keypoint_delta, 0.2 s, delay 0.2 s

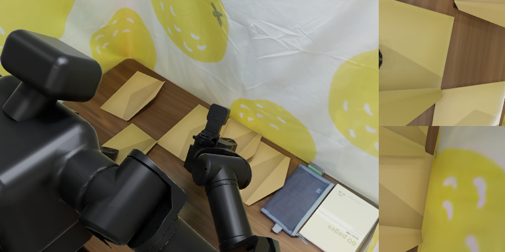R 117 1034 827, 34 67 67, 89 0 -45, 0. L -224 1035 788, 59 67 45, 74 -23 -63, 0. Camera 1056, 0 76 66, 100 0 0

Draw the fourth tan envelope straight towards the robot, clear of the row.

R494506489498504498498504498 L492505493498504499498503499
